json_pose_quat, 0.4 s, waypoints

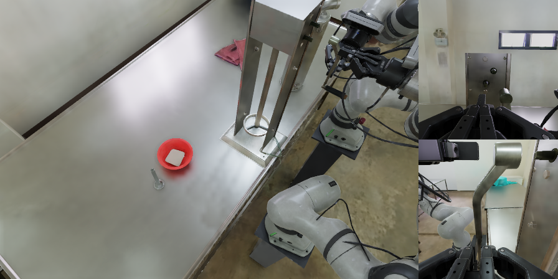R 134 -66 554, 7 95 -31, 100 -8 0, 10. L 125 -9 681, 100 -4 0, -4 -100 0, 0. Camera 86 706 1198, 31 -42 -85, -81 -58 -1
{"right": {"position": [0.134, -0.066, 0.554], "rotation": [0.399, -0.592, -0.550, -0.433], "gripper": 0.010}, "left": {"position": [0.125, -0.009, 0.681], "rotation": [0.015, 0.706, -0.015, 0.708], "gripper": 0.000}}

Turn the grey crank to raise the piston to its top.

{"right": {"position": [0.137, -0.040, 0.558], "rotation": [0.405, -0.585, -0.549, -0.439], "gripper": 0.000}}
